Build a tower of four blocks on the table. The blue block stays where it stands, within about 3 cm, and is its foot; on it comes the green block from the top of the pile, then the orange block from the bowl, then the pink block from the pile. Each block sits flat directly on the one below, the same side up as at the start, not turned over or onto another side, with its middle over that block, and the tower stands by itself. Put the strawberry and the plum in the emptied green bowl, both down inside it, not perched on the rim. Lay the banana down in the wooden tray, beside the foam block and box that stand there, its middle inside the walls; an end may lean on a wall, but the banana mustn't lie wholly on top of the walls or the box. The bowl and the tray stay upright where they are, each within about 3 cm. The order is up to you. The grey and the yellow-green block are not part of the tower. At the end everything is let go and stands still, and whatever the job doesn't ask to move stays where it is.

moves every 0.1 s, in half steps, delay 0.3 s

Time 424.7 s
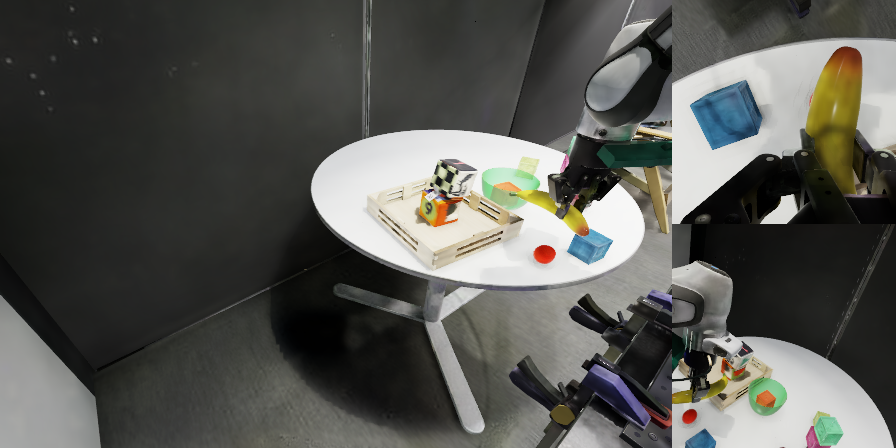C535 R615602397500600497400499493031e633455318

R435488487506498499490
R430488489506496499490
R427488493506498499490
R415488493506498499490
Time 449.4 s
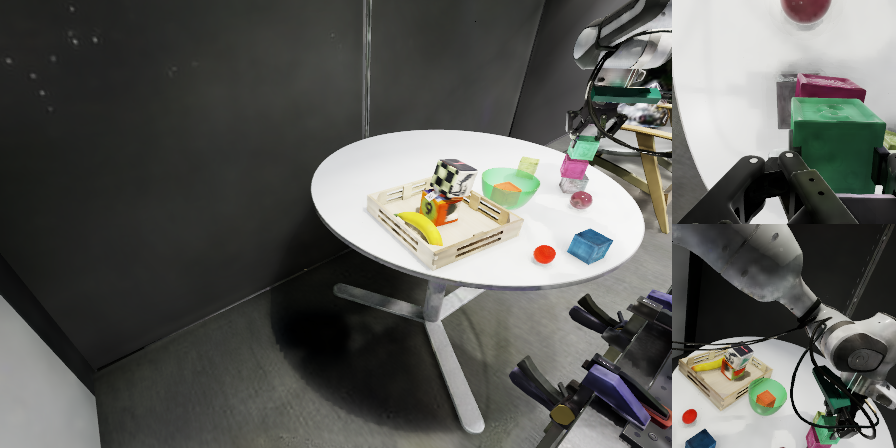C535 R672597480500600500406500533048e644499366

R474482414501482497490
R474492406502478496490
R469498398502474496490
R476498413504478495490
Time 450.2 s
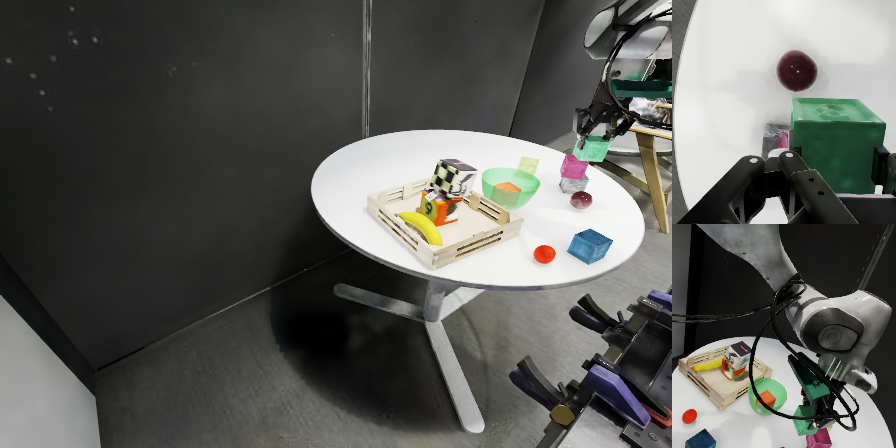C535 R663592461498600498402498518048e639479354

R470494416505474497490
R467494413507472496490
R464496405507468496490
R469494421507472496490
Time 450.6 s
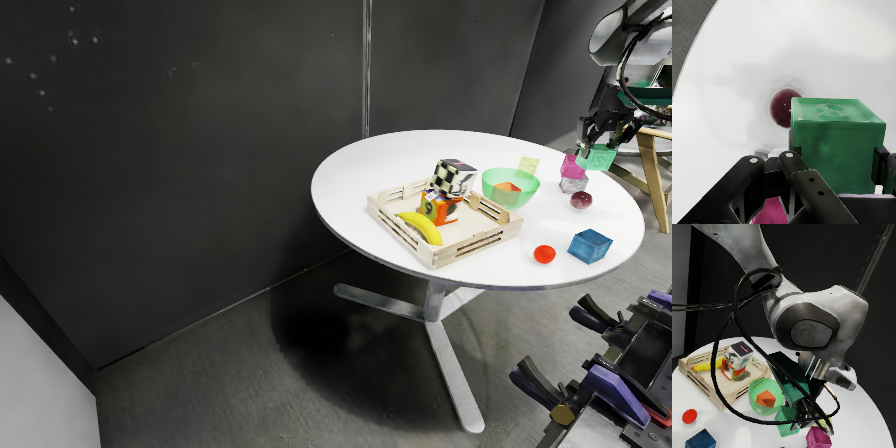C535 R659592449499600497400499507048e638472347

R466494420508472498490
R463494420508470498490
R461496412508466498490
R466494428508472498490
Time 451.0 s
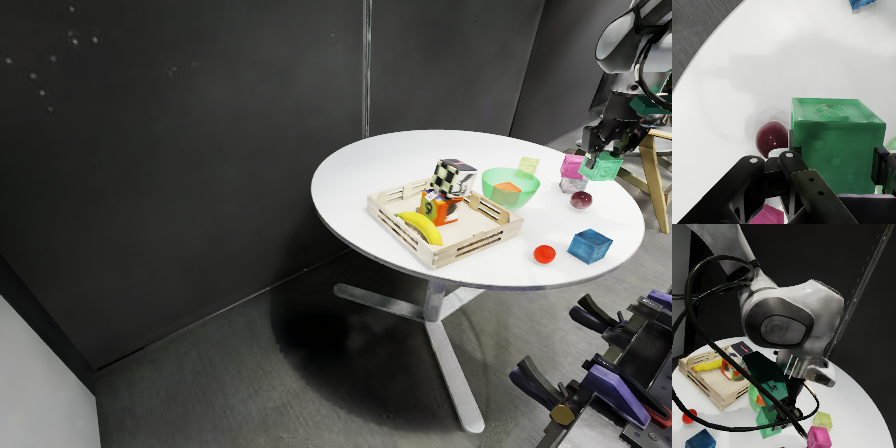C535 R655593437499600497400499496048e638465339

R465496426508472498490
R464498424508472498490
R461504416508468498490
R466500432508474498490
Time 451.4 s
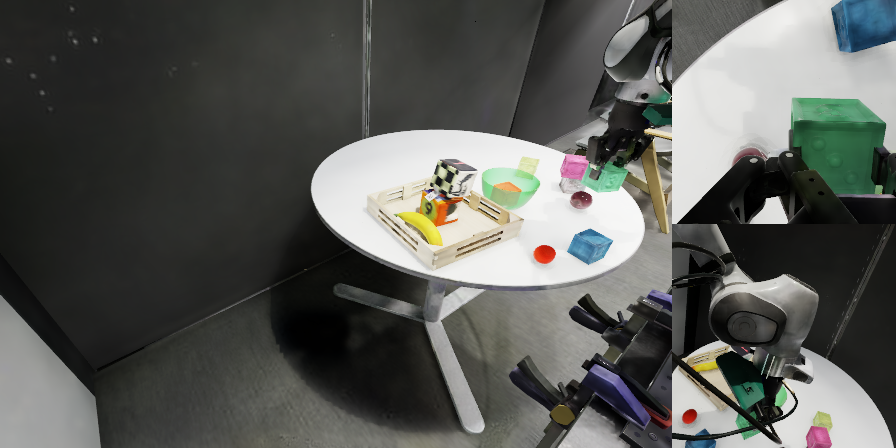C535 R650595426499600497401499484048e638461332

R467510434508474498490
R468516435510474497490
R469522437510474497490
R470522443508476498490
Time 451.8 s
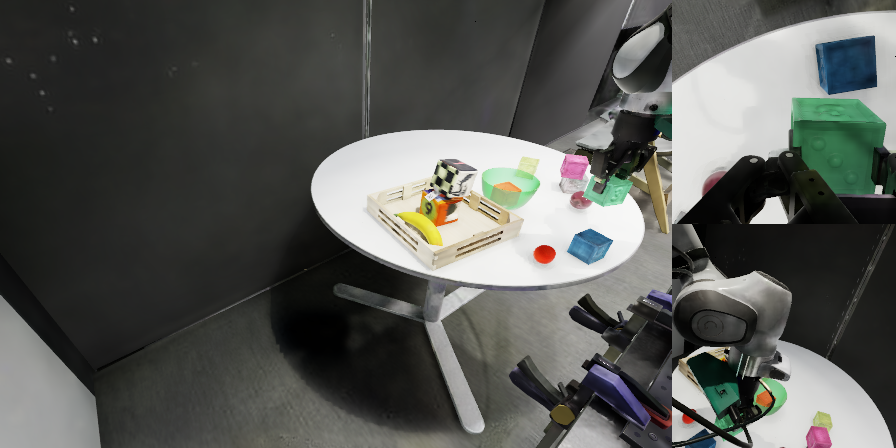C535 R646597414499600496404498474048e639457325

R475524461509478500490
R484522479509482500490
R489520493509486500490
R491518500509488500490
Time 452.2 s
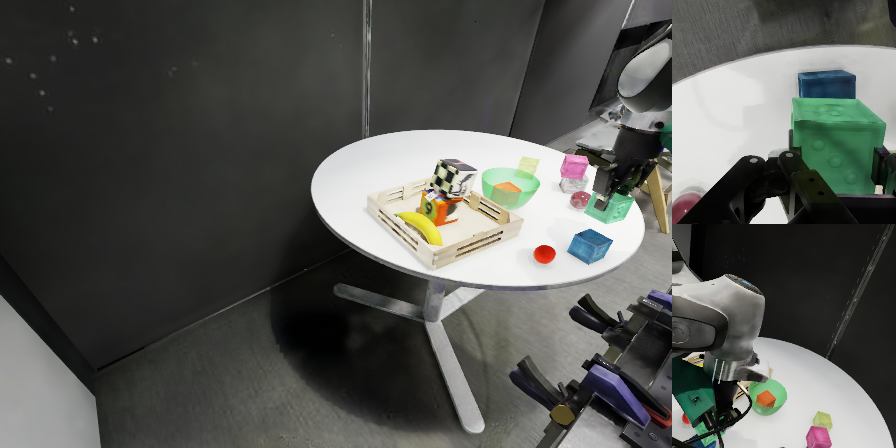C535 R642602404500600496406498465048e639456322

R490518506509490500490
R491520508509490500490
R491522508507492501490
R491522508507492501490
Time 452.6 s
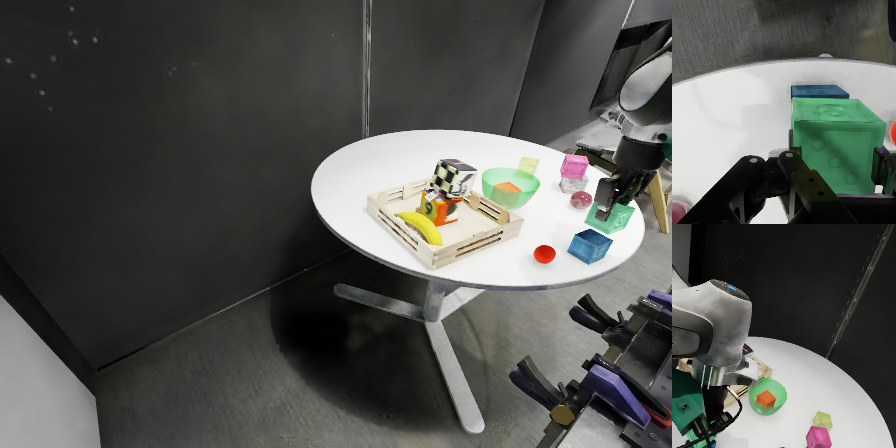C535 R641605401500600497408499461048e639456322

R492520509506492499490
R493514511506494499490
R492508514507494501490
R492504514507494501490
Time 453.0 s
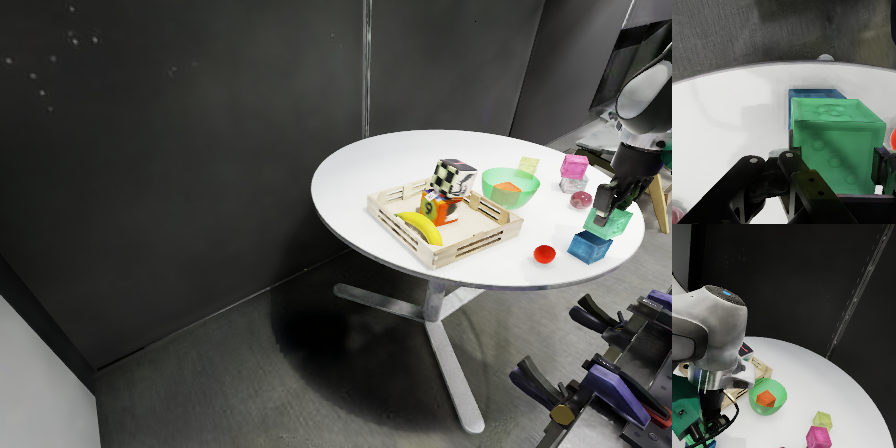C535 R641608400500600497409499459048e638457324

R492502514507494501490
R493502516507494501490
R495502515507496501490
R494502510504496500490
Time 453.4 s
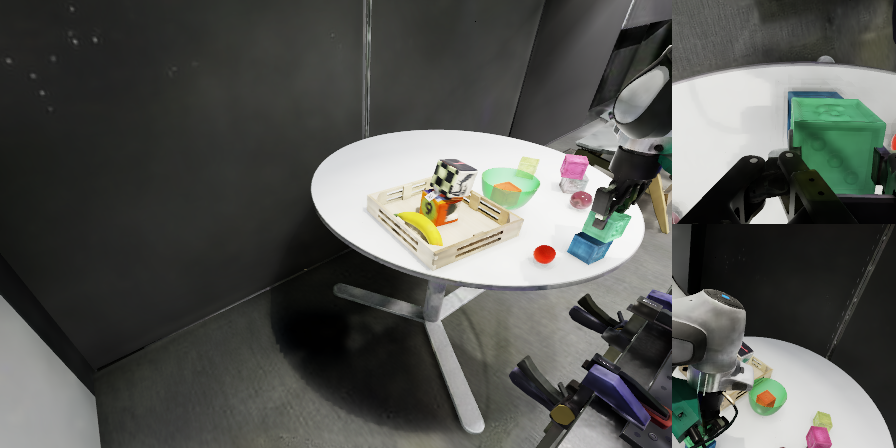C535 R641609400500600497409499458048e638457325

R499502505
hold
hold
hold
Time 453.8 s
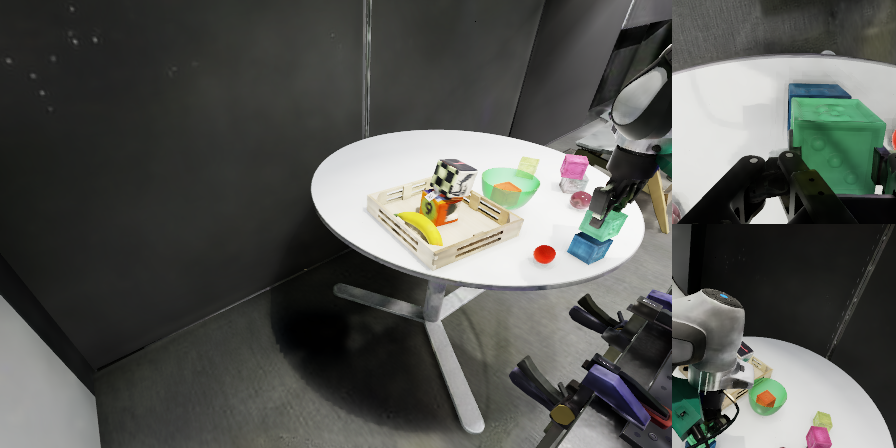C535 R640609401500600499410500457048e638457325

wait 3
R500504500
R500510500
R500516500
R500520500
R500518500
R501512502
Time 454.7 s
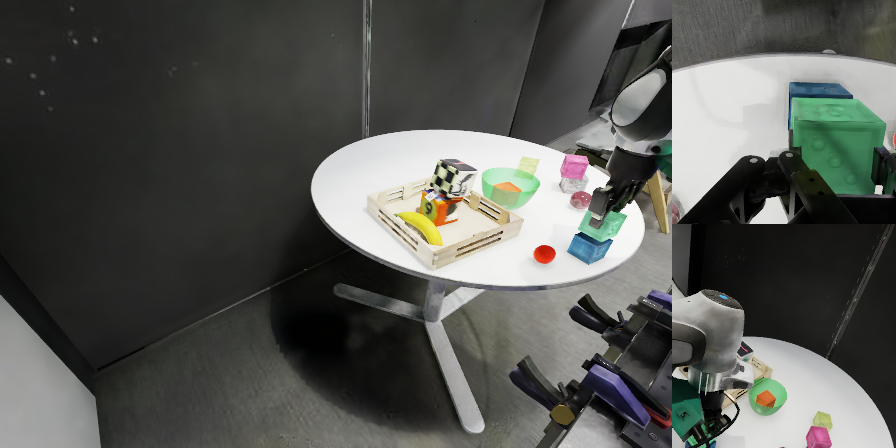C535 R640610401500600500410500456048e637458326

R499506503
hold
R498500504
R498500504
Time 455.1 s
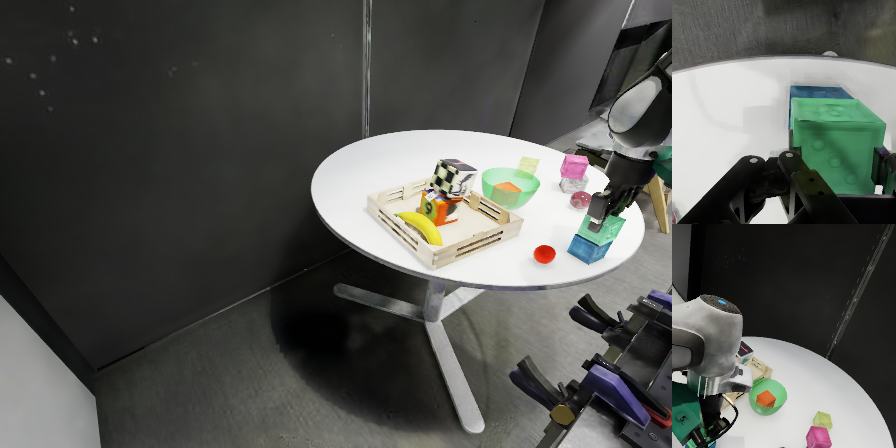C535 R640612401501600500410501456048e637458327

hold
hold
hold
hold
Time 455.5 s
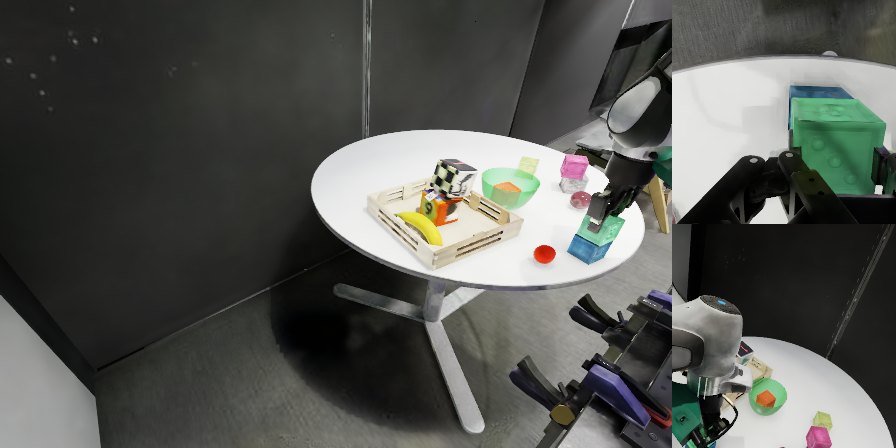C535 R640612401501600500410500456048e637458328

R499500503502500499540
R501500502502500499540
R501500502500500500540
R500500500500500500533
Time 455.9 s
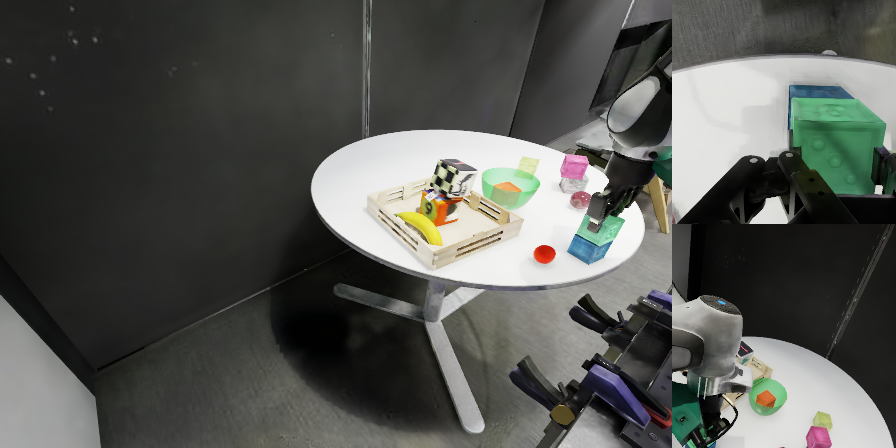C535 R640612401500600500410500456048e637458328

R500500500500500500524
R500500500500500500515
R500500500500500500505
hold
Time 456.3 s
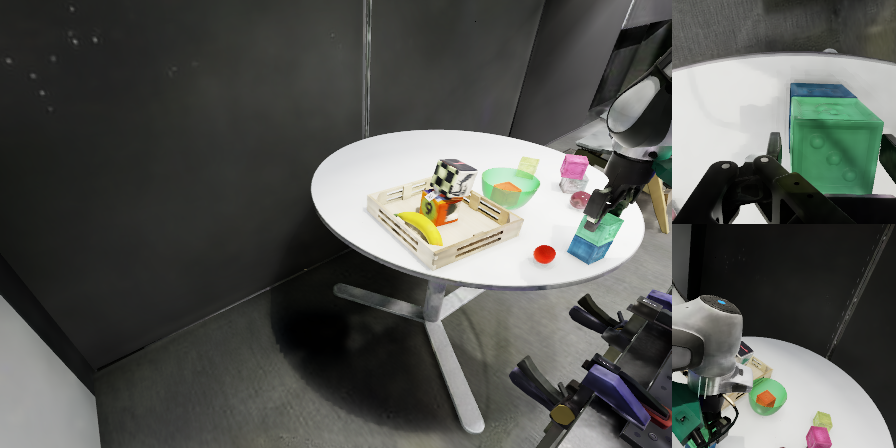C535 R640612402500600500410501456078e637458328

hold
R502472499
R503444498
R494420526500502500500
R484402548
R472420569497506499500
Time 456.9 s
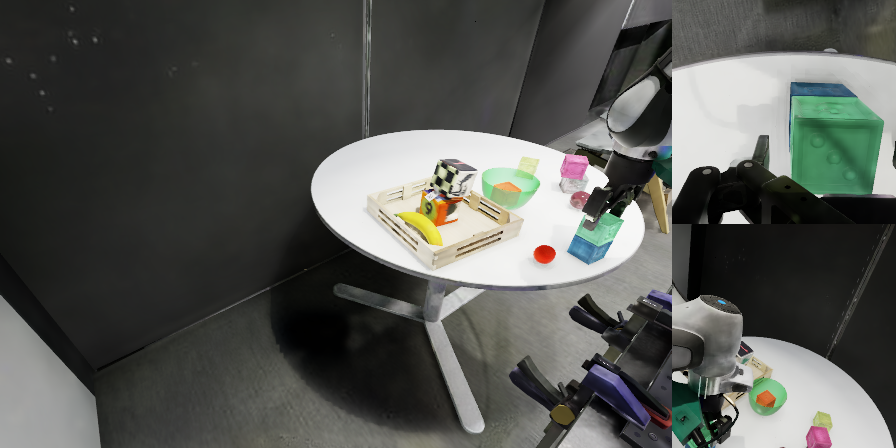C535 R640612402500600501410501456088e637458327

R467448579496508498500
R465478580494510497500
R475498560494508497500
R472514564494510497486
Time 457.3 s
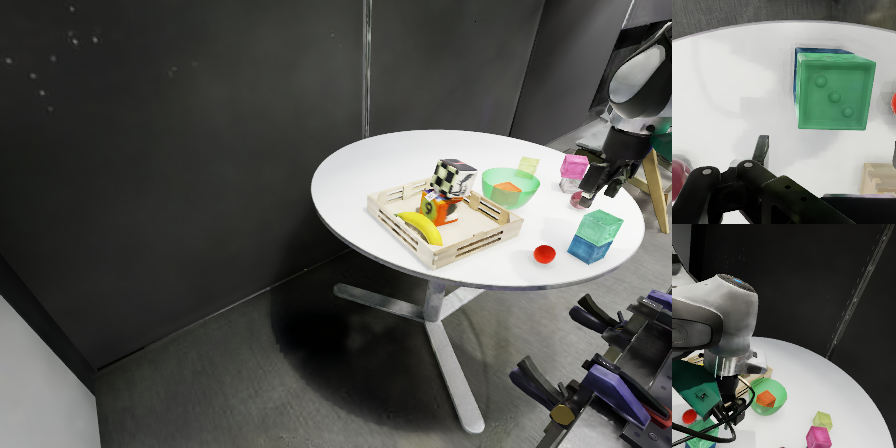C535 R637601411499600503410500456088e638457324

R469520571494510497486
R463520581492512498488
R467516567493510499500
R467516572493510499500
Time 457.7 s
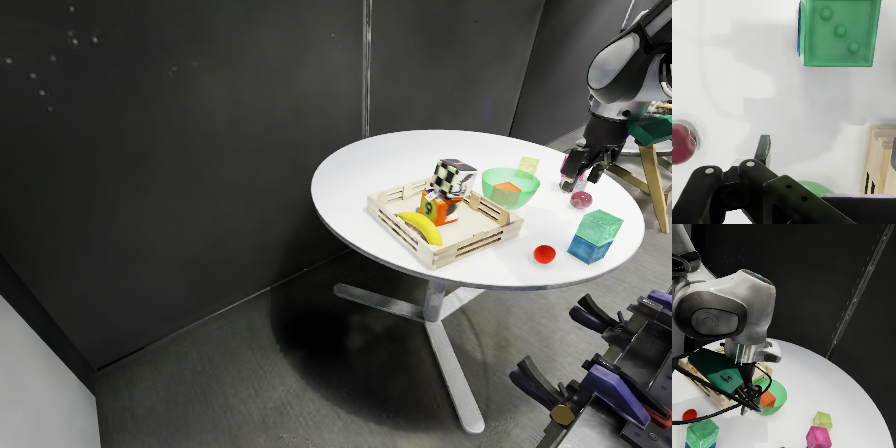C535 R633599421499600503409501458081e635459328

R467516576495510499500
R462514584495512499500
R468512569495510499500
R467514572495510499500
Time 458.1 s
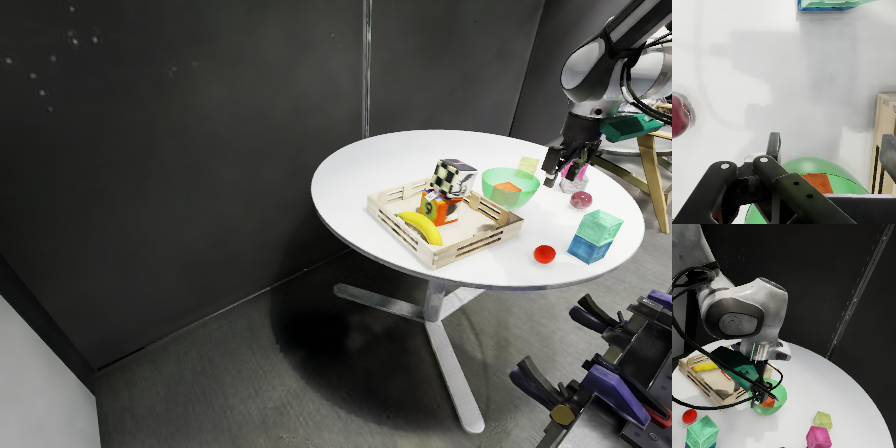C535 R628601432499600503408500460074e632464337

R468516573494510497500
R467514576494512497500
R469514571495510499500
R471512562495510499500
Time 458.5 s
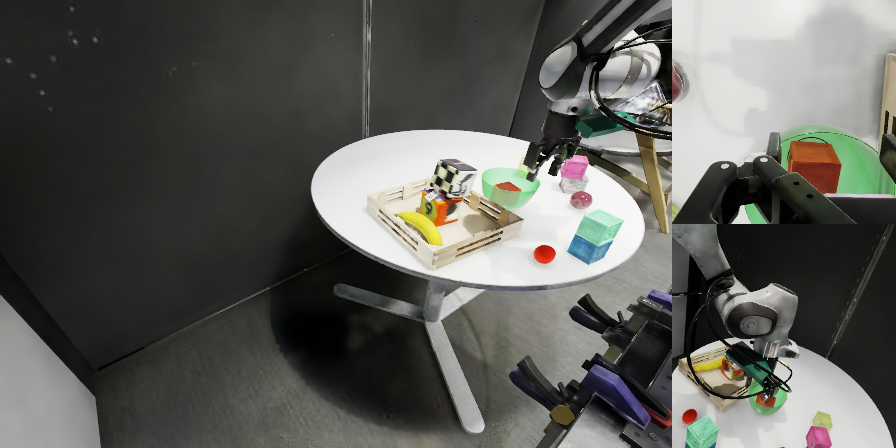C535 R624603441499600503408500462074e630469343

R479510551495508499500
R483506542495508499500
R487504533495508499500
R487502526495508499500
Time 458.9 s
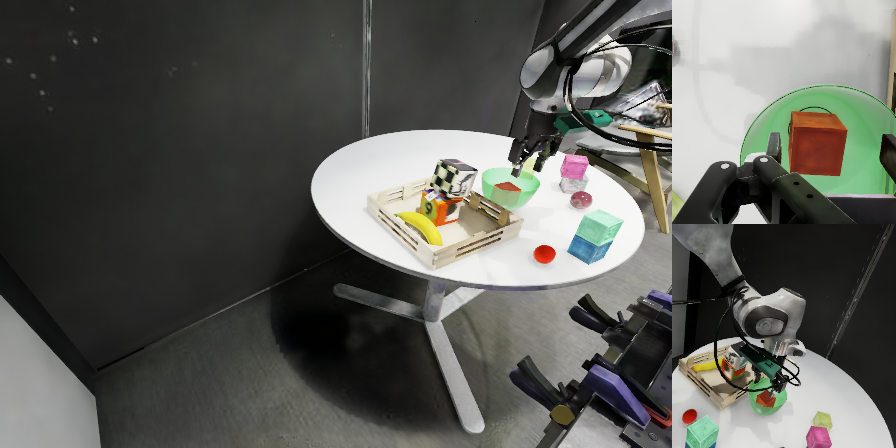C535 R619605452499600502407500464074e627476350

R490500522495508499500
R490500519495508499500
R492500518495508499500
R491500517496506498500
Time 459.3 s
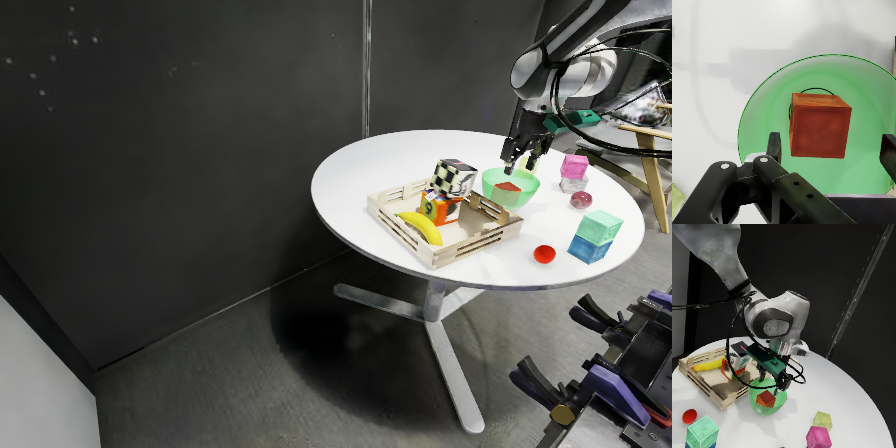C535 R617606458499600502406500465074e626481354

R494500510496506498500
R496498505495506499500
R498496501494506497500
R499494498495506499500
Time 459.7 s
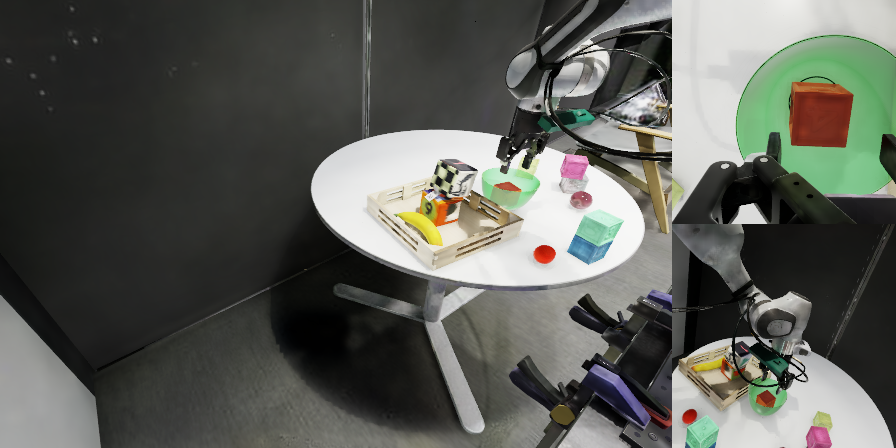C535 R616606461499600502406500465074e626483355

R501494497496506498500
R501494497496506498500
R502496496496506498500
R502496499
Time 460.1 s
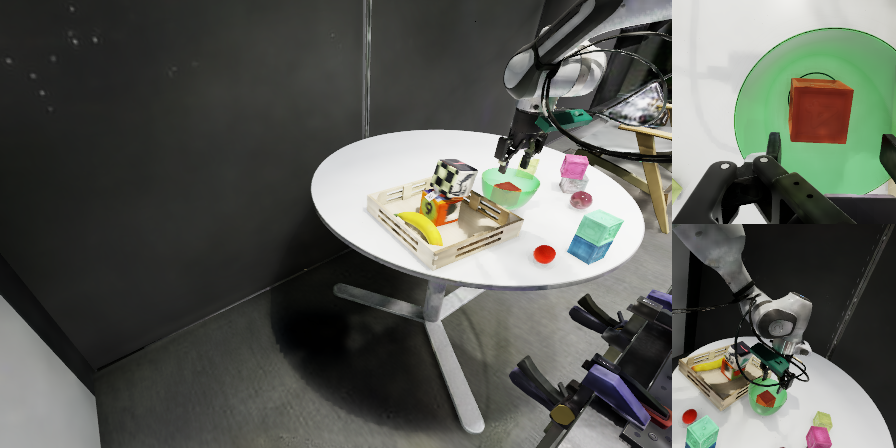C535 R616607461499600502406500466074e625484356

R503498498
hold
R504502500
R504502500
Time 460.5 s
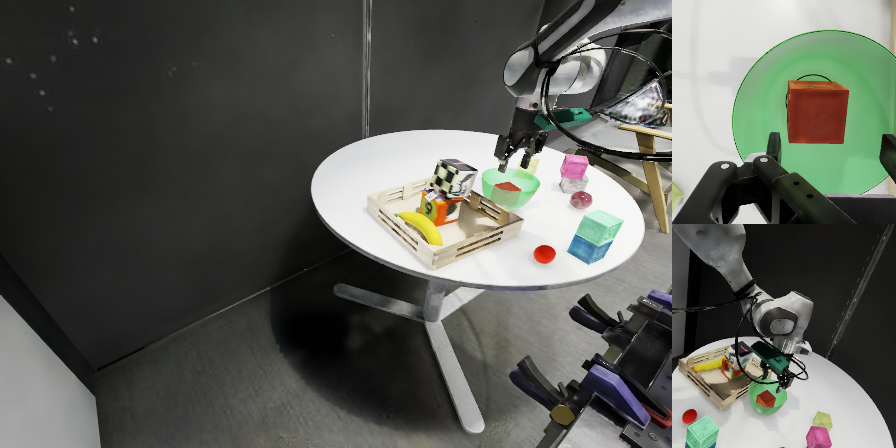C535 R615606461499600500405499468074e625484356

R504500500
hold
hold
hold
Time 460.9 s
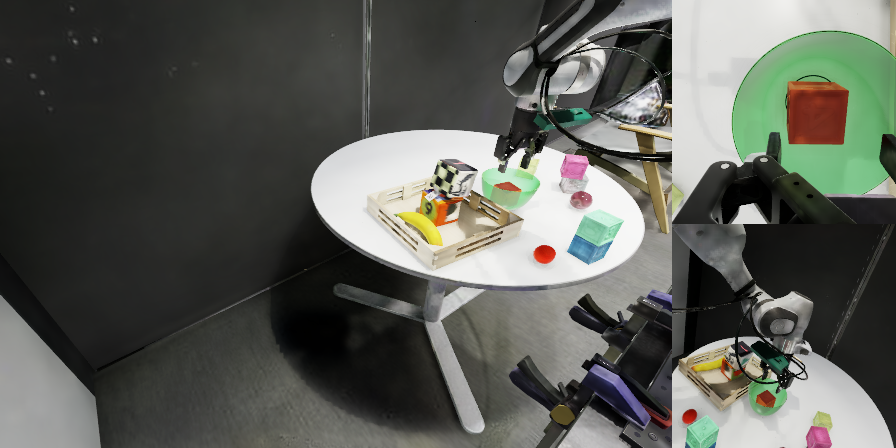C535 R616606461499600500405499469074e625484356

hold
hold
R500518500
R500536500
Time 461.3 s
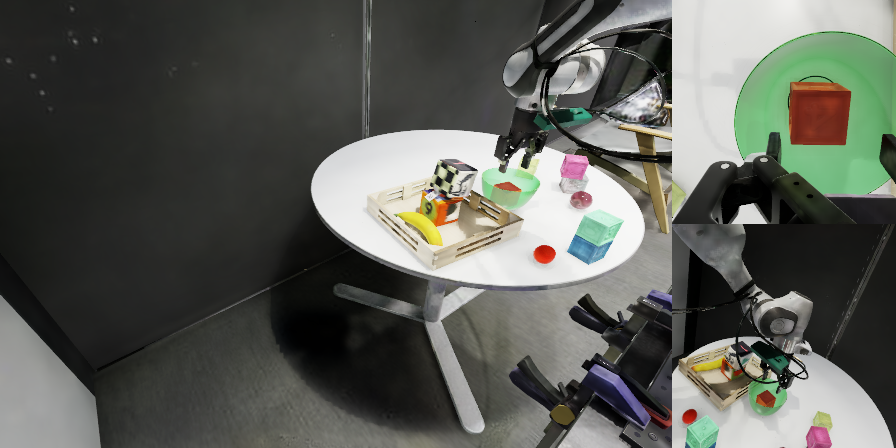C535 R616606461500600500405500468074e625484356

R500556500
R499564503
R498564508
R495550512
R494540513
R492532514505502504500
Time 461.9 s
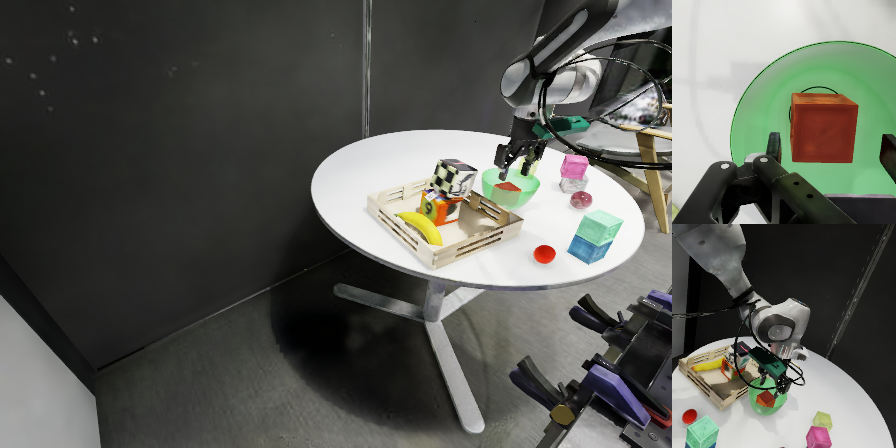C535 R617613459501600498405501468074e624487358

R491526512505502504500
R491524512505502504500
R491524512505502504500
R490524510505502504500
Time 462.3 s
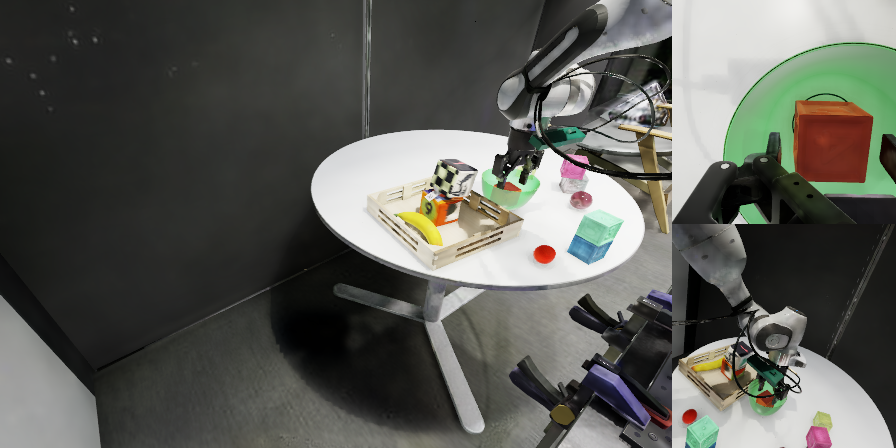C535 R617619459502600498405502468074e624490360

R490526510506502506500
R490520510506502506500
R489514509504502507500
R487508510504502507500
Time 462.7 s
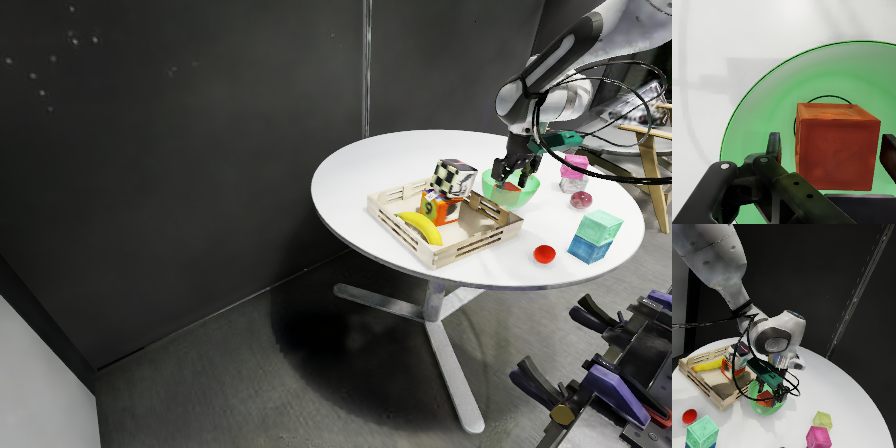C535 R617621460503600498405502468074e623492361

R487504510504502507500
R487504510504502507500
R488506507504502507500
R490506506504502507500
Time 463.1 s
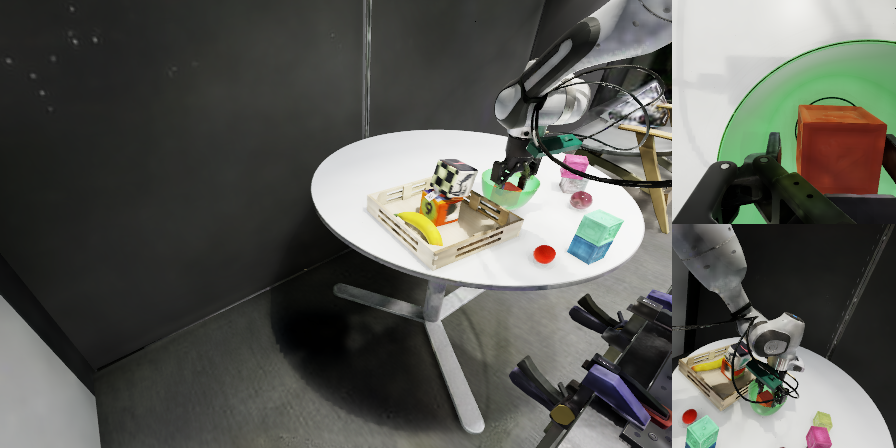C535 R618623460503600498405502468074e623493361

R493506504
R498502501
hold
hold
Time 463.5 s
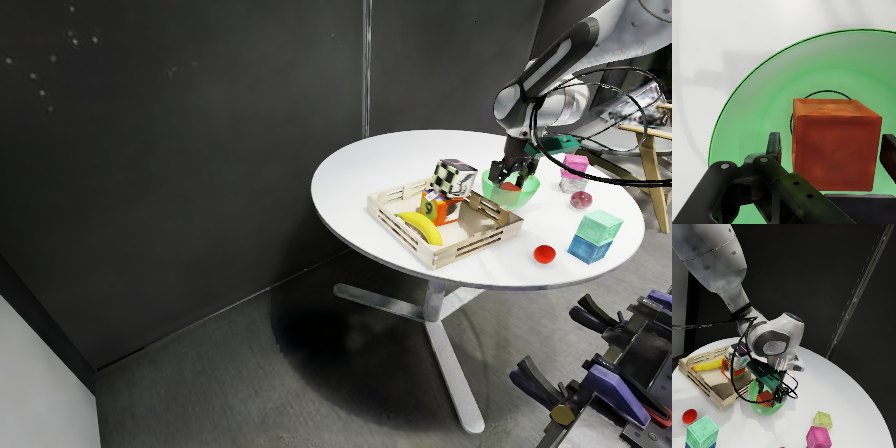C535 R616623461501600500405501469074e623493361

hold
hold
hold
hold
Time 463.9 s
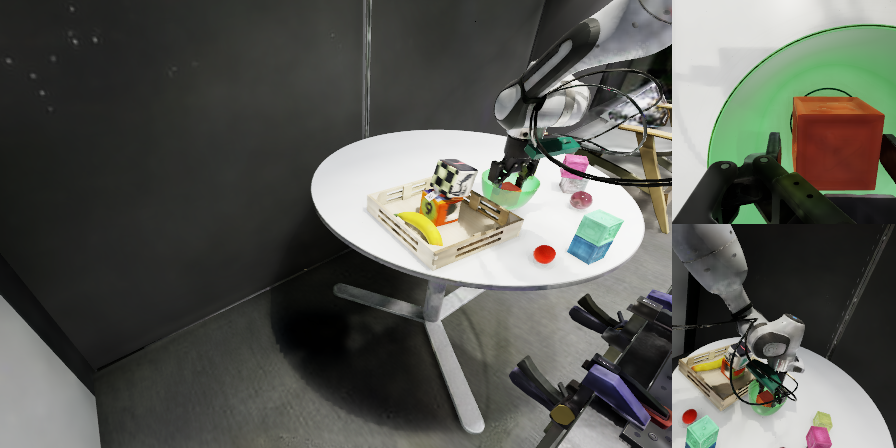C535 R616624461500600500405500470074e624493362

hold
R501498497499500498460
R501498497499500498460
R501498497499500498460
R501498497499500498460
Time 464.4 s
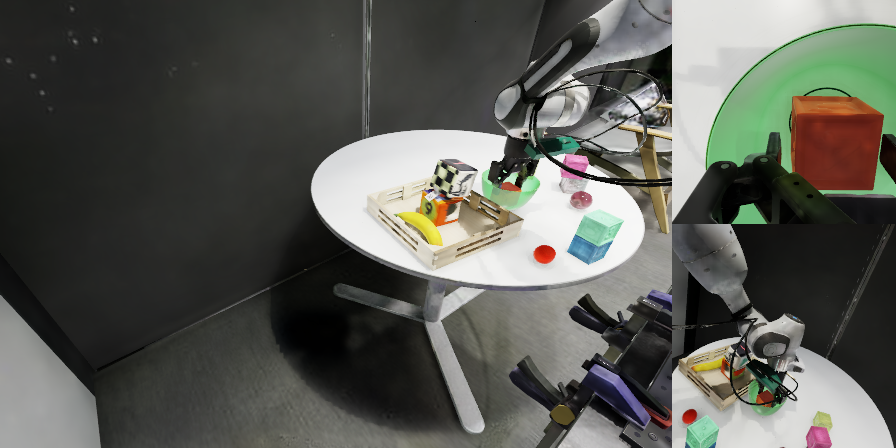C535 R616624461500600500405500469073e624493362

R501498497499500498460
R502500496499500498460
R502500496499500498460
R502500496499500498460
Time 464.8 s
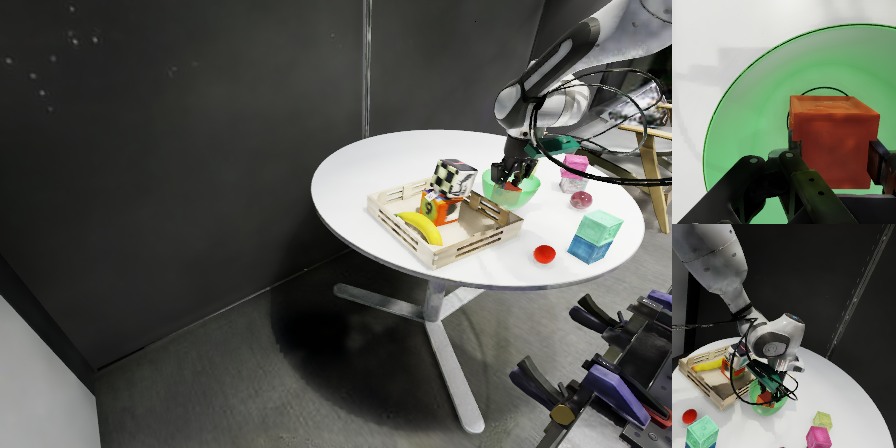C535 R616624461500600500405500469048e624493362

hold
hold
hold
hold
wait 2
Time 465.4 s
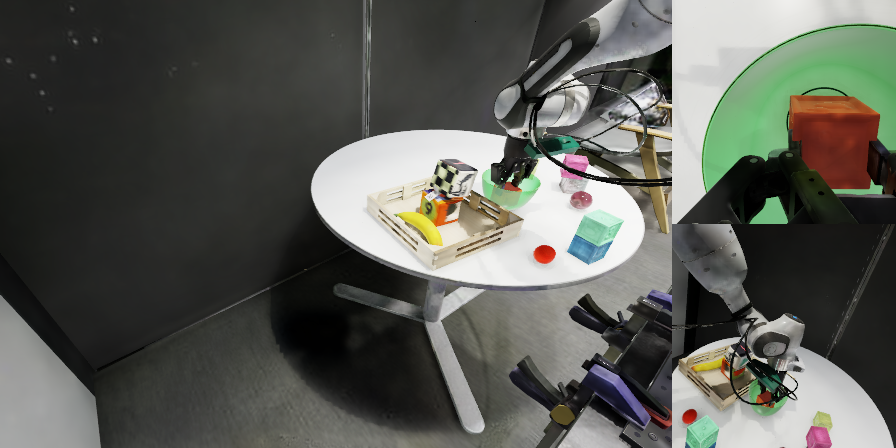C535 R616624461500600500405500469048e624493362

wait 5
R500474496
R496448493
R491404489
R485366486
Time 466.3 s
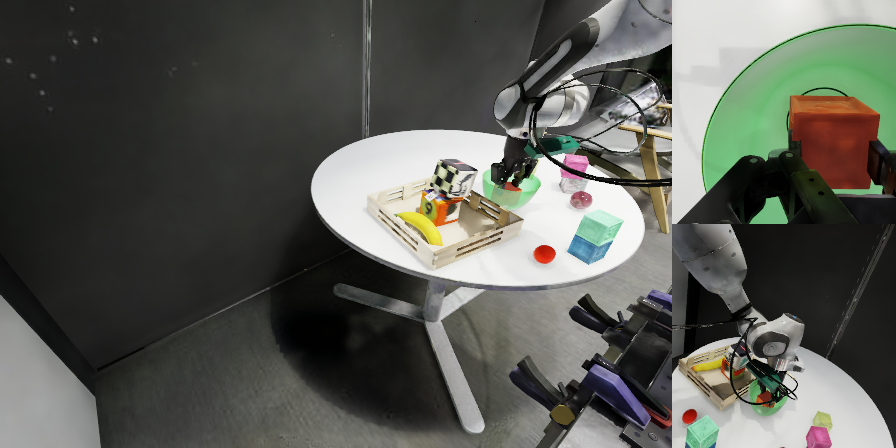C535 R616624461500600500405500469048e623493361

R489346465501498502490
R499340445501496502490
R518358414501494502490
R533376392503494501490
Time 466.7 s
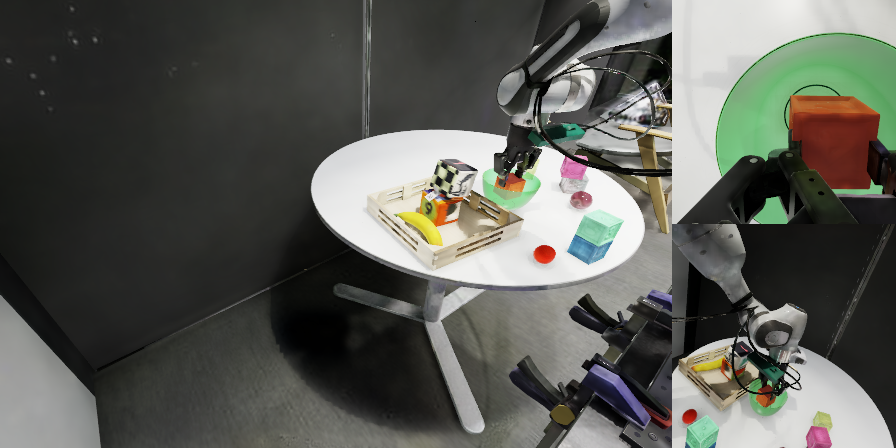C535 R615613460501600499405500468048e624487357

R539410386503492501490
R540434388503492501490
R536450397503490501490
R525466431505490501490
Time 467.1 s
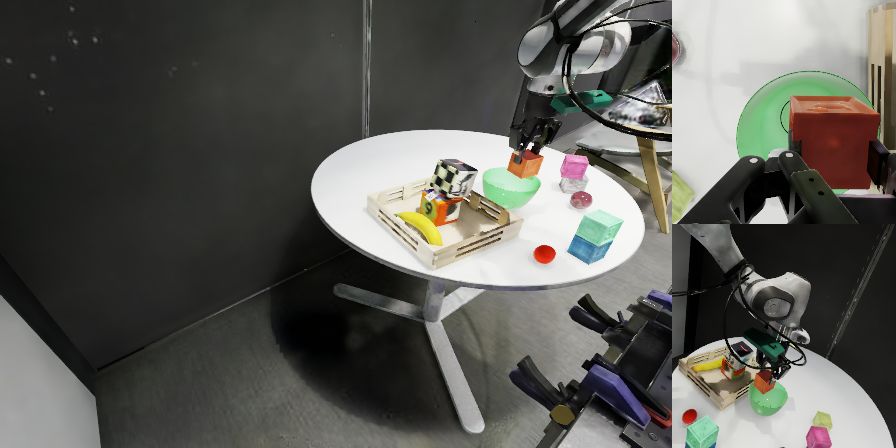C535 R618593450501600499406500467048e627472346

R524472438508490502490
R526476441510490501490
R534476435510490501490
R525476451510490501490
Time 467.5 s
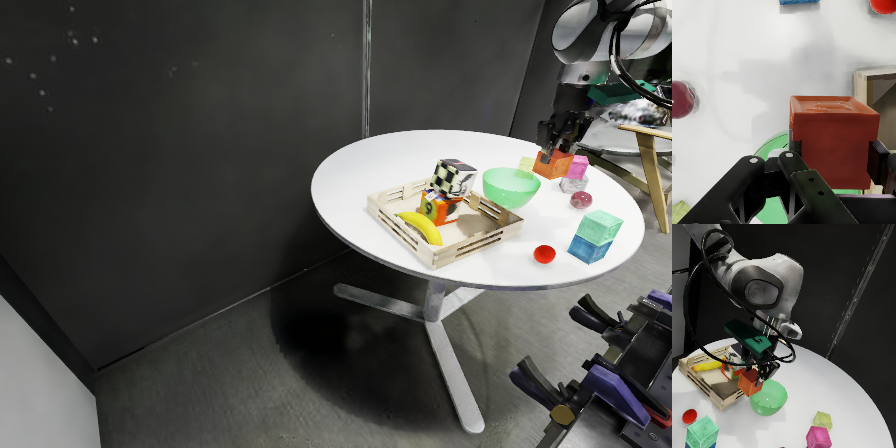C535 R624587434501600496406499465048e632462333

R526476448510490501490
R529478446510490501490
R536480438512490500490
R530480455512492500490
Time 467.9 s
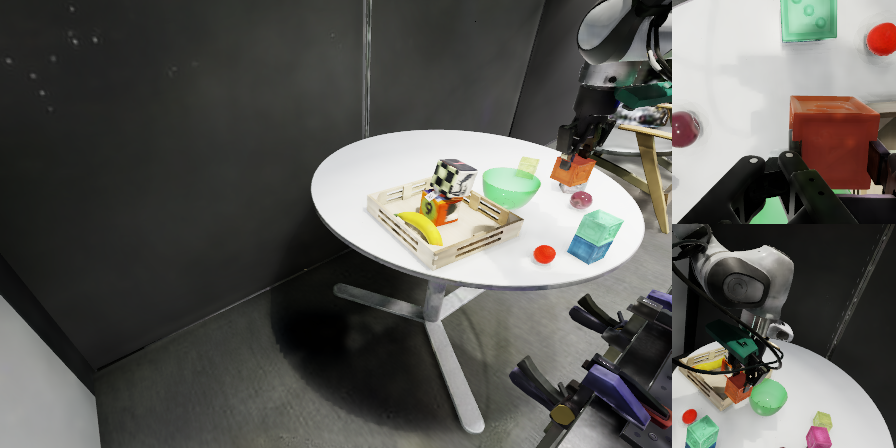C535 R629586423501600495407499463048e635457325

R531488453513492502490
R530496455511492503490
R533502456511492503490
R532504463512492500490
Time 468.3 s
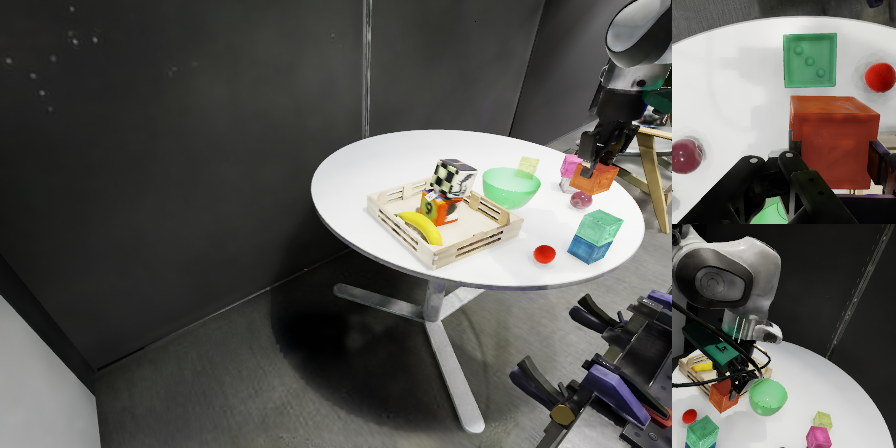C535 R634585412501600495408499461048e639454316

R524508482512492500490
R514512497512494500490
R510512510512494500490
R508512518512494500490
